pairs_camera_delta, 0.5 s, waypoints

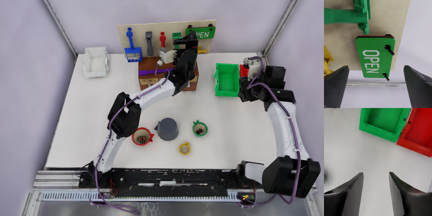R 354 -67 888, -15 -28 95, 96 -27 7, 41. L 130 -294 912, -4 -87 50, -4 -50 -87, 84. Camera 957, -3 -49 -87

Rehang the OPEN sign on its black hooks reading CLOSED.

R: position x=-2 y=+13 z=-5 rotation rx=-2.1 ry=-1.1 rz=+1.4 grip=+1 | L: position x=+0 y=+1 z=+2 rotation rx=-0.1 ry=-0.4 rz=-0.3 grip=+1
